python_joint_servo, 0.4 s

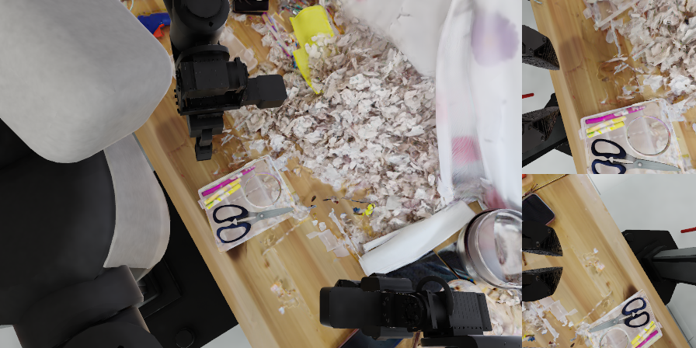R joints -78 -87 92 -117 -4 -29 82, 247 -312 193, -29 19 -94, 55 84 0, 13. L joints 91 141 67 -132 167 13 76, 184 78 147, -19 6 -98, -33 -94 0, 48. Camera 151 -223 943, 13 22 -97, 86 -51 0
right.servo_j([-1.353, -1.526, 1.611, -2.045, -0.076, -0.509, 1.425])
right.gripper.move(0.013)
left.servo_j([1.595, 2.465, 1.175, -2.295, 2.919, 0.232, 1.333])
left.gripper.move(0.048)

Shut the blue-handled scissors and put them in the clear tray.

finish()
